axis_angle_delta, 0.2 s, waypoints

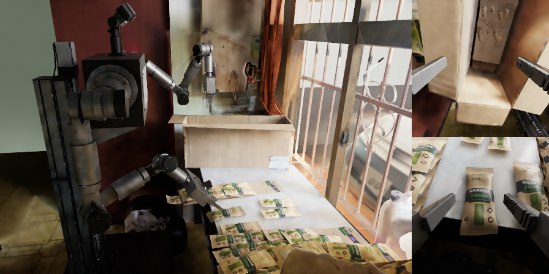R 352 -141 60, 70 12 -70, 17 -99 0, 63. L 397 405 312, 1 -1 -100, -1 -100 1, 92. Camera 167 -1147 717, 13 93 -34, 99 -14 0

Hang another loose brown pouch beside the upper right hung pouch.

right position: -0.1 0.2 0.0; rotation: 0.11 0.73 0.67 0.3; gripper: 6.3
left rotation: -0.52 0.22 -0.82 0.1
